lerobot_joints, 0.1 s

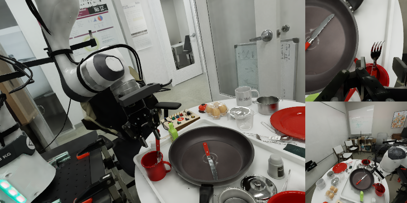R joints 52 30 -41 -156 -33 176 -50, 361 1 192, 5 -36 -93, -99 -13 0, 48. Camera 240 -477 510, 31 89 -35, 87 -41 -28
{"j1.pos": 52.1, "j2.pos": 29.7, "j3.pos": -41.3, "j4.pos": -156.3, "j5.pos": -33.5, "j6.pos": 176.2, "j7.pos": -49.7, "grip.pos": 55}

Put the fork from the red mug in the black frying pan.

{"j1.pos": 58.8, "j2.pos": 32.3, "j3.pos": -45.3, "j4.pos": -156.7, "j5.pos": -35.2, "j6.pos": 177.6, "j7.pos": -47.9, "grip.pos": 55}
